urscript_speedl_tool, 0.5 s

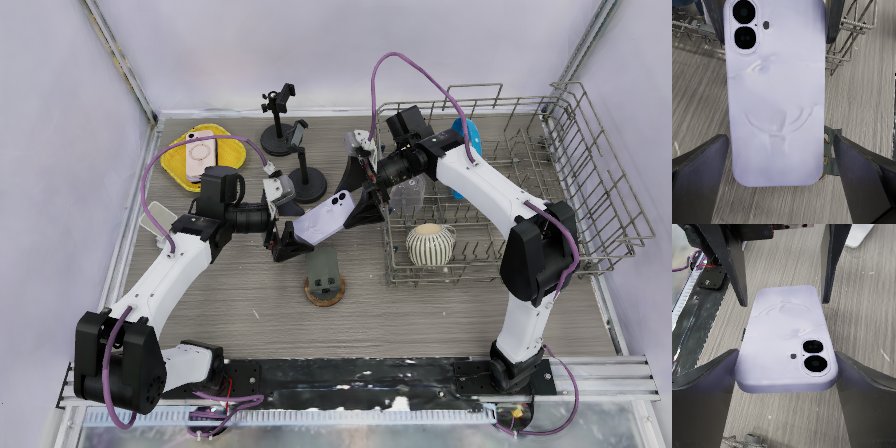R 6 743 466, -91 31 -29, -25 17 95, 76. L -76 776 437, 92 34 22, 27 -10 -96, 86. Camera 968, -1 87 50, 100 1 0

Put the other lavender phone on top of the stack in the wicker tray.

speedl(in_tool([-0.001, 0.000, 0.000, 0.00, -0.01, 0.00]), a=5) # right
rq_move(151) # right
speedl(in_tool([-0.006, 0.007, 0.026, -0.03, -0.02, -0.02]), a=5) # left
rq_move(0) # left
